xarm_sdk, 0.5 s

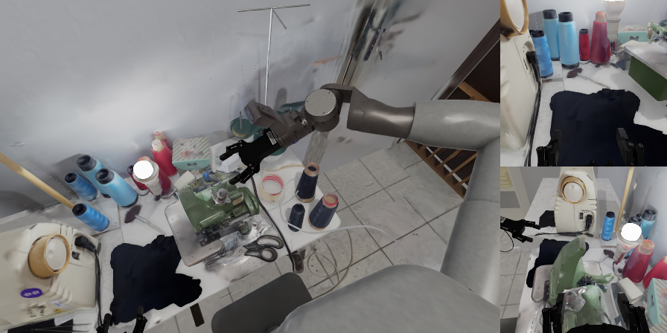R 432 -29 293, 8 88 -46, 100 -9 1, 67. L 265 341 107, 93 -25 -26, -26 -97 0, 70. Camera 123 65 815, 47 -23 -85, -44 -90 0
right.set_servo_cartesian([431.8, -29.0, 292.7, 178.7, -62.3, 86.1])
right.set_gripper_position(809)
left.set_servo_cartesian([265.2, 340.7, 107.5, 179.4, -75.1, -14.3])
left.set_gripper_position(850)

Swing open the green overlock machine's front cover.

right.set_servo_cartesian([411.7, 39.7, 293.1, 180.4, -60.1, 89.5])
right.set_gripper_position(830)
